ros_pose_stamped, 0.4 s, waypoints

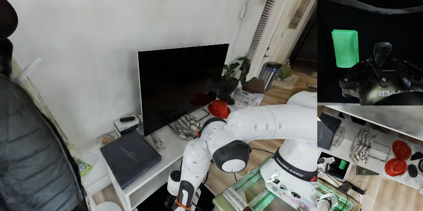R 265 345 201, 0 -1 -100, -17 99 -1, 37. Camera -28 632 1222, 75 -41 -52, -47 -88 2
pose: {position: {x: 0.2646, y: 0.3448, z: 0.2014}, orientation: {x: -0.084, y: 0.996, z: -0.004, w: 0.001}}
gripper: {position: 0.0371}

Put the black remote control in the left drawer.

pose: {position: {x: 0.2647, y: 0.3452, z: 0.2036}, orientation: {x: -0.084, y: 0.996, z: -0.003, w: -0.003}}
gripper: {position: 0.0596}
